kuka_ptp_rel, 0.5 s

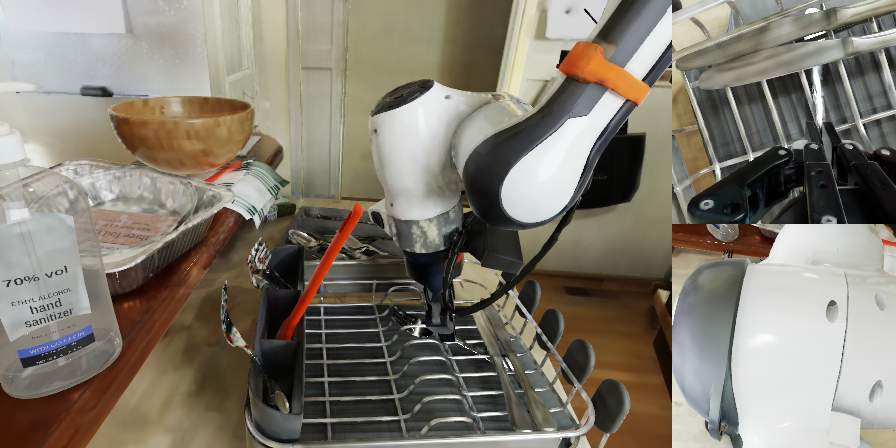R joints 19 20 -4 -132 -7 135 12, 440 96 68, -24 -17 -95, -16 98 -13, 9. Camera 405 600 472, 35 -82 -45, -92 -40 3

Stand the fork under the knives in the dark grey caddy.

PTP_REL {A1 -0.30, A2 0.17, A3 0.20, A4 -0.24, A5 0.83, A6 1.85, A7 1.88}
GRIP(0.0)
